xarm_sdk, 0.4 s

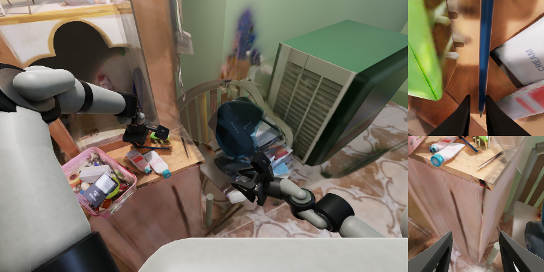R 400 -39 46, 49 77 -40, 84 -53 0, 49. L 565 309 16, 9 15 -98, -99 7 -8, 16. Base. Camera 66 61 578, 69 1 -72, 0 -100 -1
right.set_servo_cartesian([399.6, -39.0, 45.9, 179.3, -66.7, 58.3])
right.set_gripper_position(460)
left.set_servo_cartesian([565.3, 308.5, 15.9, -175.2, 9.0, -93.4])
left.set_gripper_position(148)
base.move(0.0, 0.0, 0.0)

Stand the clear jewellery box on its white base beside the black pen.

right.set_servo_cartesian([399.9, -39.1, 45.7, 179.4, -66.7, 58.1])
right.set_gripper_position(464)
left.set_servo_cartesian([555.4, 301.0, 34.7, -175.9, 9.0, -94.2])
left.set_gripper_position(150)
